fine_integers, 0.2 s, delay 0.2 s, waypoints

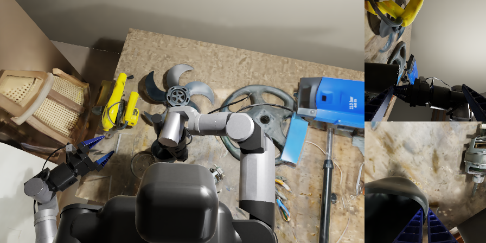R 297 -11 135, -9 -9 -99, -71 -69 12, 9. L 313 257 233, 71 -70 -10, 30 18 94, 103. Camera 25 -28 1323, 34 0 -94, 4 -100 1
29744,-1099,13486,27885,-11790,-719,890,31276,25744,23350,14151,9025,3378,10339

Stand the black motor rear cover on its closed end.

29413,-1226,13088,28513,-11765,-184,0,31269,25740,23310,14152,8972,3304,10338
